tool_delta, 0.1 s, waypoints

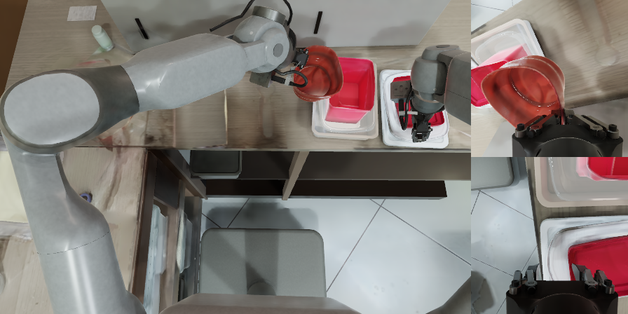R 427 859 333, 27 96 -3, 12 0 99, 55. L 110 727 479, 37 85 38, -88 17 45, 6. Camera 918, -7 95 30, 100 7 0

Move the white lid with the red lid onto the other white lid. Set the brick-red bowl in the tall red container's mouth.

R506514497499510501522 L500500500500500500494
